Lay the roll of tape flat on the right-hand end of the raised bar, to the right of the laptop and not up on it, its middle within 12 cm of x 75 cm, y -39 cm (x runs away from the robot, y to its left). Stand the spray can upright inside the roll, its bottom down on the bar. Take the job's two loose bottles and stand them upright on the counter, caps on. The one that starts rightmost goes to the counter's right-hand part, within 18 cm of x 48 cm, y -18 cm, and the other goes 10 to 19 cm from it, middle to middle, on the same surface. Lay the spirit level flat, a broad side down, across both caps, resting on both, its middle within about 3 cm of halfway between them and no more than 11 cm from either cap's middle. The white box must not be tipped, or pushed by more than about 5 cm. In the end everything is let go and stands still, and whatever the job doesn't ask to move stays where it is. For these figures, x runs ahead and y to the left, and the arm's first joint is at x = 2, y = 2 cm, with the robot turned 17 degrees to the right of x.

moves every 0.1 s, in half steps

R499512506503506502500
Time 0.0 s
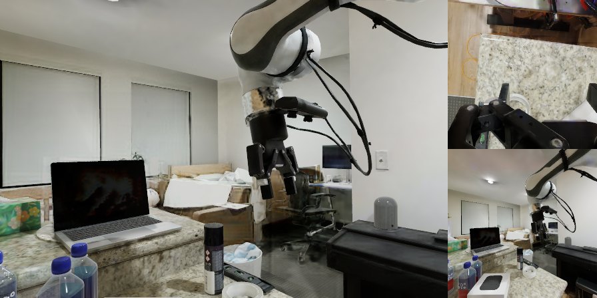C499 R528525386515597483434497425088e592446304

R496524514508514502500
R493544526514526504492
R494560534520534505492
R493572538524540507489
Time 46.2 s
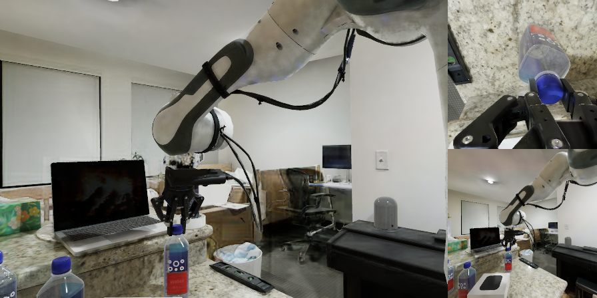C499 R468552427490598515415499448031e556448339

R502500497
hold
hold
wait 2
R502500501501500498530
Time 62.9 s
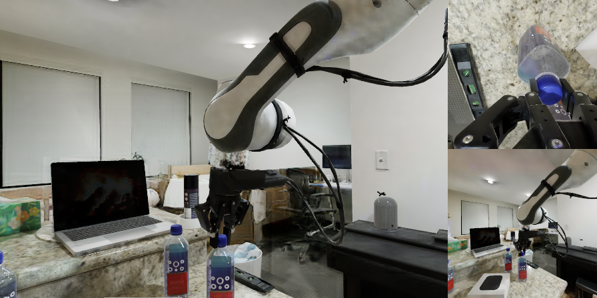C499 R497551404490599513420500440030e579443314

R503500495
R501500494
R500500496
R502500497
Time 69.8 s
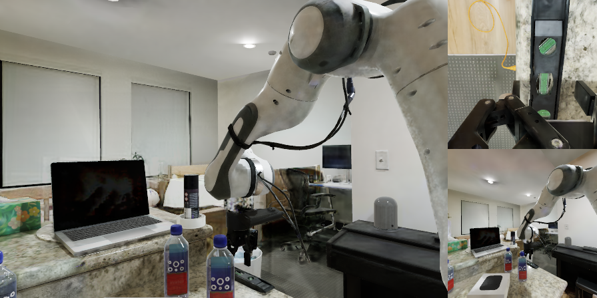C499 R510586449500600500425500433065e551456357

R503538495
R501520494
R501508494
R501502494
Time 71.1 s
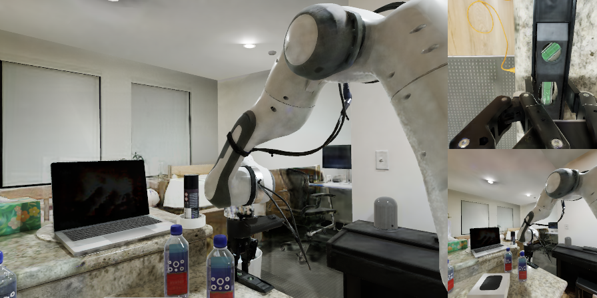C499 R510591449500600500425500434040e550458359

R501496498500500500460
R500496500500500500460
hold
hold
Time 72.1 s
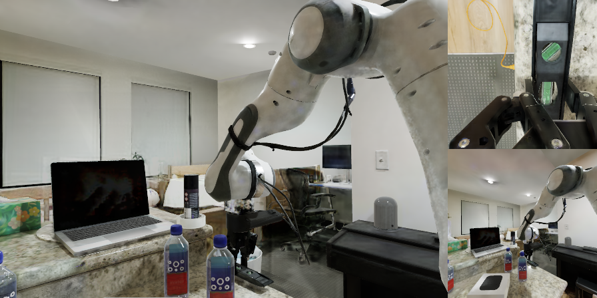C499 R509585449499600501425500434040e552456357

R507376497
R507364500
R509368501
R511376502499504495490
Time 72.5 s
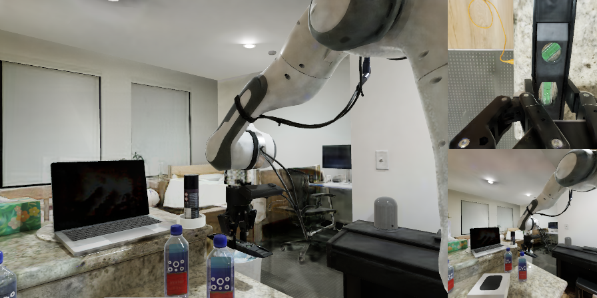C499 R509565448498600501426499432040e557451349

R510404503499506495490
R509428505499506495490
R508460507499506495490
R508482507498506492490
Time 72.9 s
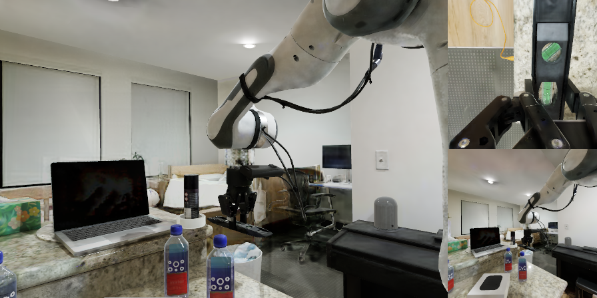C499 R509554448497600501426498432040e560448345

R506496509498506492490
R506500509498506492490
R505500510499506495490
R505500510499506495490
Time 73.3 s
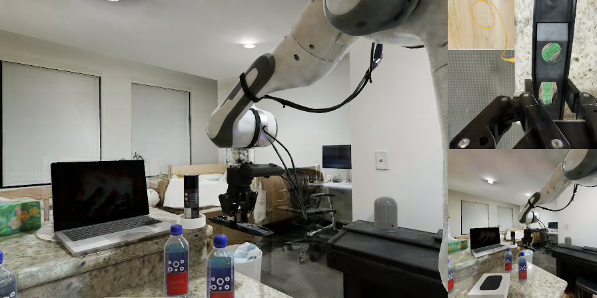C499 R510554448498600500426499433040e560448345

R503500511499504495490
R499502509
R496504507
R495504504
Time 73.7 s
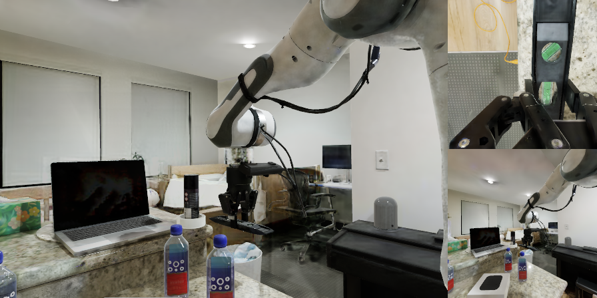C499 R510554449500600500425500434040e559449346

R499504502
R500500500
hold
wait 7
R488492481500498500490
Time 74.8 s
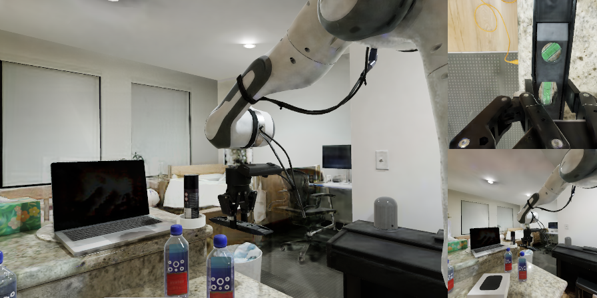C499 R510554449501600500425500434040e559449346

R475486464500494500490
R459476445500492500490
R449470427502490501490
R451472423502492501490
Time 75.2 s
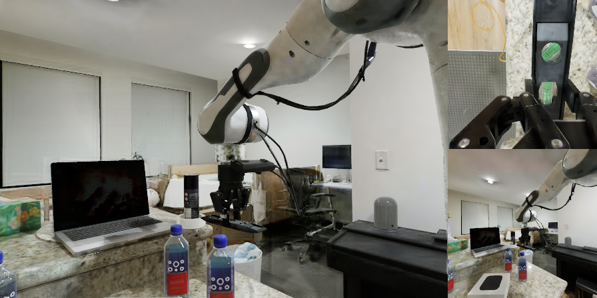C499 R503551443501600500428500431040e559448343

R453472420502492501490
R454472418500492500490
R456474422500492500490
R454474421500492500490
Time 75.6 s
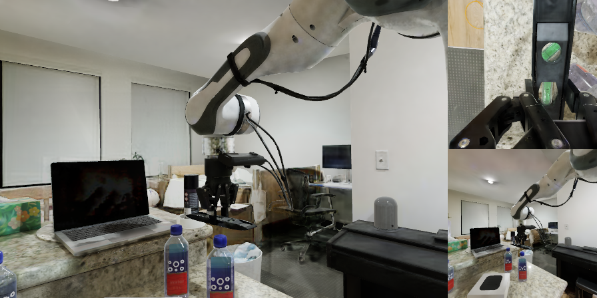C499 R496547434501600500431500428040e561446338

R453474420502492501490
R455476424502492501490
R459480428502492501490
R467486438502494501490
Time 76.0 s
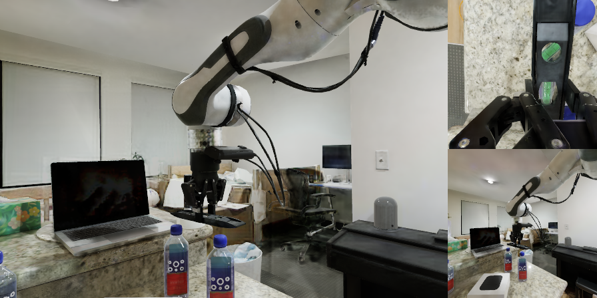C499 R487542422501600500435500424040e562445334

R475492449500494500490
R481496458
R486498466
R491500476
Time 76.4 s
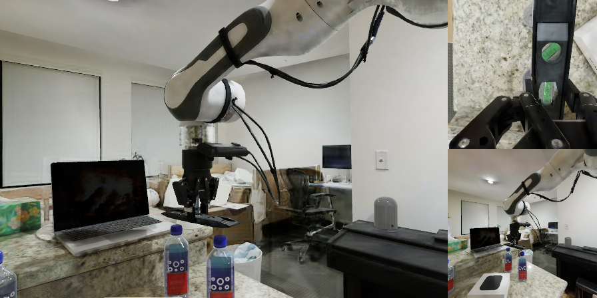C499 R483541417501600500437500422040e563445332

R497506482
R499514486502500501490
R500520488
R499522490
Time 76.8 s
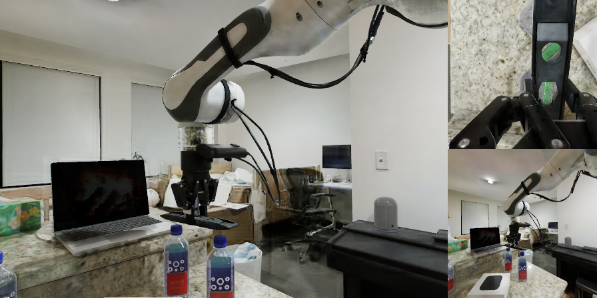C499 R483542416501600499437500422040e563445332

R497524493
R495520497
R492514498
R491510499
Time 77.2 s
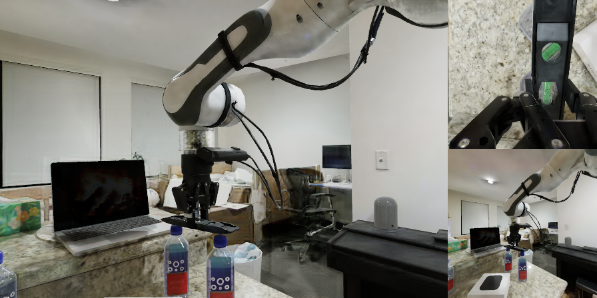C499 R484544415502600498437500422040e563445332

R491508499
R493508500
R493508500
R496506500
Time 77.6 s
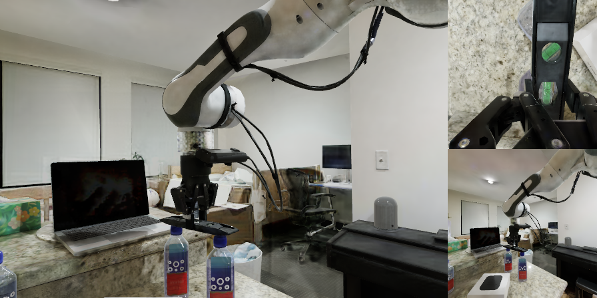C499 R483545415501600499437500422040e563445331

hold
hold
R503498502
R503498502
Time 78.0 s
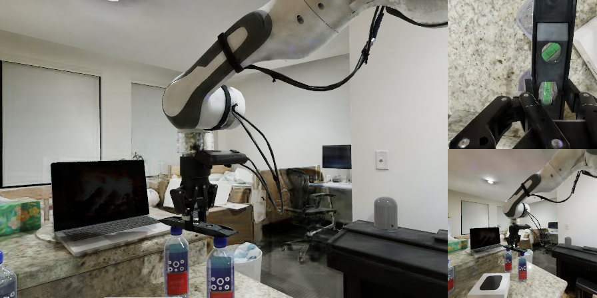C499 R483545415500600500437500422040e563444331

hold
hold
hold
hold
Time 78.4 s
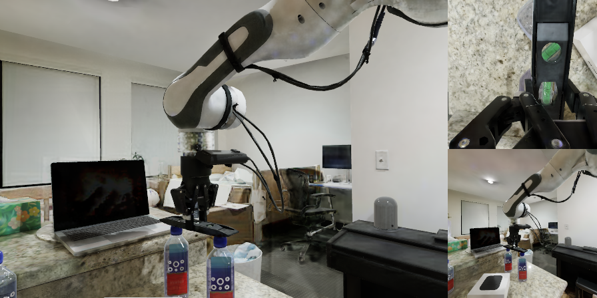C499 R483545415500600500437500422040e563444331

R500500500500498500529
R500500500500498500529
R500500500500498500529
R500500500500498500521
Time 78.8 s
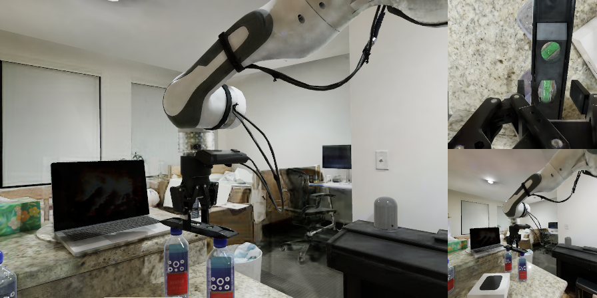C499 R483545415500600501437501422060e563444331

R500502500498498499513
hold
hold
hold
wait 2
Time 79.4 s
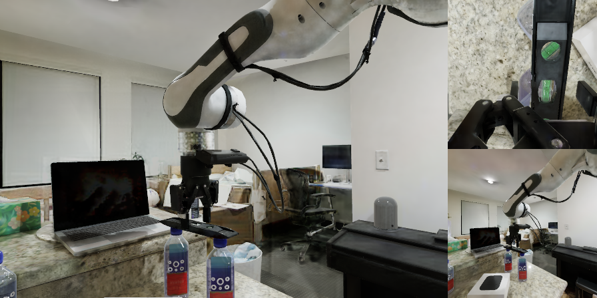C499 R483545415500600501437501422069e563444331

hold
hold
hold
R500478500
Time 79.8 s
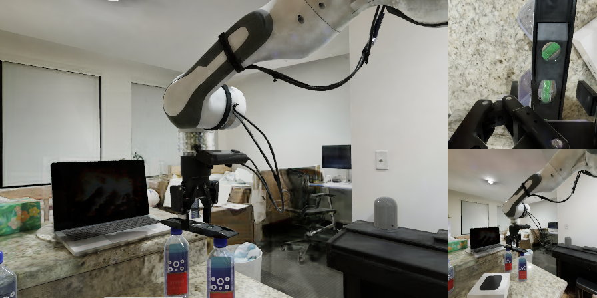C499 R483545415500600500438501422069e563444331

R500454500
R499420502
R500392500
R500376500
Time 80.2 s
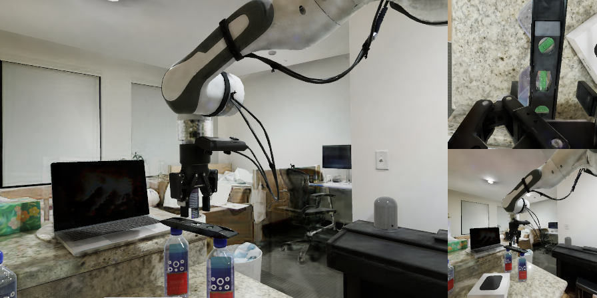C499 R483535415501600500438500422069e564444330

R501370498
R501390498
R501412498
R500448500
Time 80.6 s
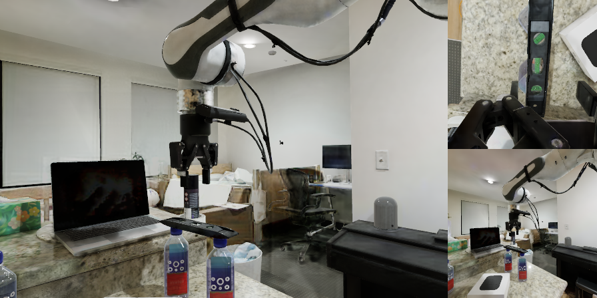C499 R483520415500600500438500422069e566444328

R499474502
R499488502
R500494500
R499494502
R499494502
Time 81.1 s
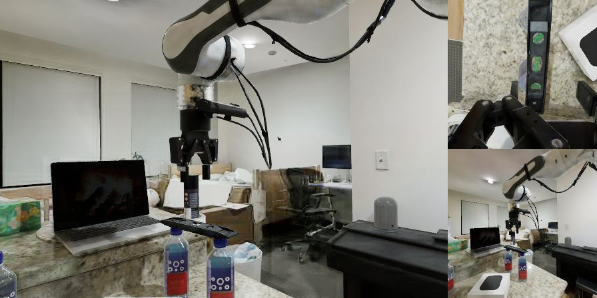C499 R483518414501600500438500422069e566443328

R499494502
R499496502
hold
hold
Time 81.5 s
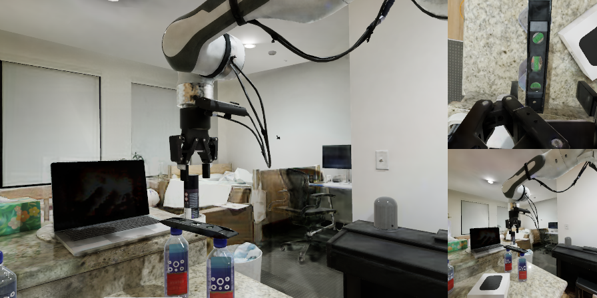C499 R483517414501600500438500422069e566444328

hold
hold
hold
hold
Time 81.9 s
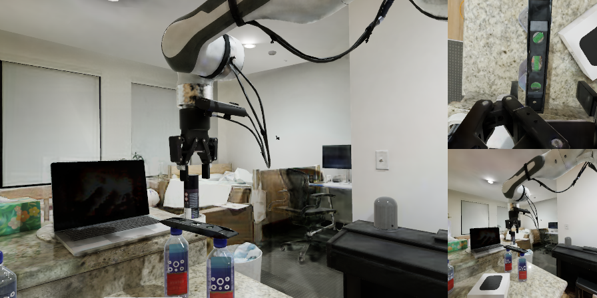C499 R483517415501600500438500422069e566444328

hold
hold
hold
hold
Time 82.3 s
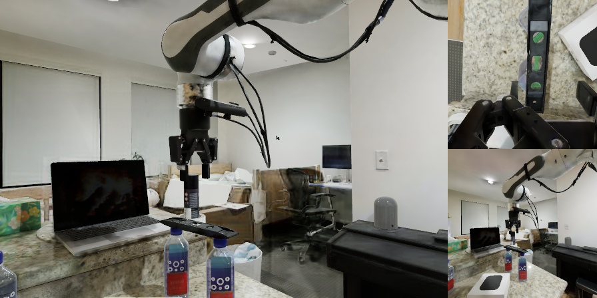C499 R483517415501600500438500422069e566444328

hold
hold
hold
hold
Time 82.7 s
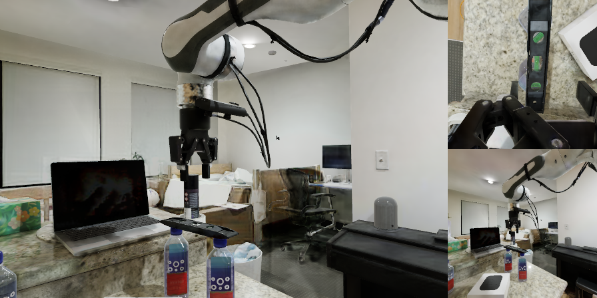C499 R483517415501600500438500422069e566444328

hold
hold
hold
hold
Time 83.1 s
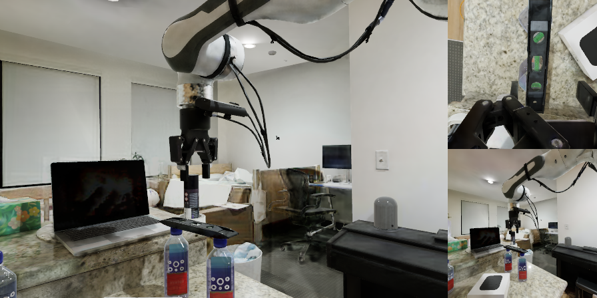C499 R483517415501600500438500422069e566444328

done
